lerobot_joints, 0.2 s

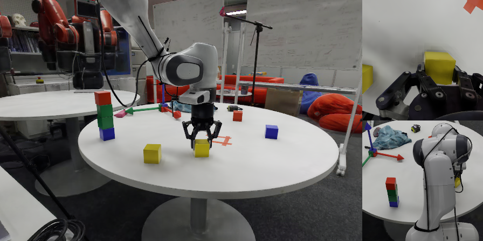R joints -4 40 -18 -103 18 141 106, 605 -231 30, 0 0 -100, 66 -75 0, 50. Camera 25 -567 324, 77 57 -28, 59 -81 1
{"j1.pos": -4.0, "j2.pos": 40.1, "j3.pos": -17.9, "j4.pos": -103.4, "j5.pos": 18.4, "j6.pos": 141.0, "j7.pos": 106.3, "grip.pos": 56}

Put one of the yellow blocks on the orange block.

{"j1.pos": -2.4, "j2.pos": 35.3, "j3.pos": -19.3, "j4.pos": -105.2, "j5.pos": 16.6, "j6.pos": 138.0, "j7.pos": 107.2, "grip.pos": 12}
